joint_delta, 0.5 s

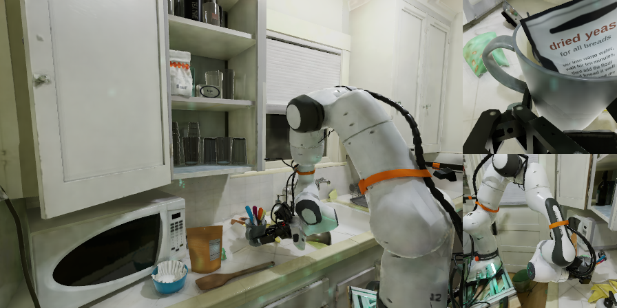R joints -28 29 -26 -138 124 113 22, 442 -364 62, 91 -3 -41, -4 -100 -1, 79. Camera 170 557 519, 39 -92 -9, -92 -39 0

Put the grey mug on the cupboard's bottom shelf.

R546288464406360584560459
